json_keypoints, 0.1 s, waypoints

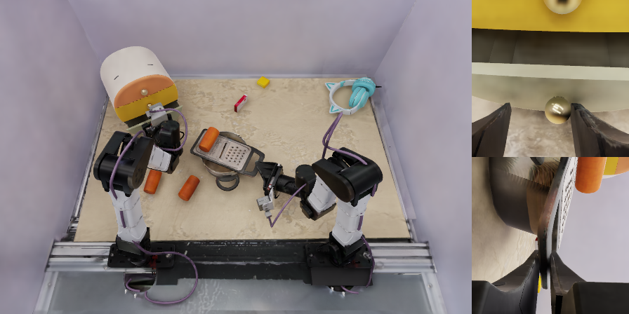R 285 -61 79, 40 89 -22, 9 20 98, 9. L 449 309 60, 81 53 -26, 54 -84 -4, 54. Camera -161 18 974, 47 0 -88, 0 -100 0
{"right": {"points": [236.3, -168.1, 104.5, 283.4, -64.3, 64.3, 286.0, -58.5, 92.8]}, "left": {"points": [351.8, 245.2, 91.3, 468.8, 277.4, 59.1, 428.8, 339.8, 61.8]}}

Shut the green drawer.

{"right": {"points": [237.1, -168.6, 104.7, 284.0, -63.7, 68.8, 286.0, -59.8, 88.3]}, "left": {"points": [391.3, 261.1, 99.5, 510.1, 286.3, 67.8, 474.2, 350.7, 70.0]}}
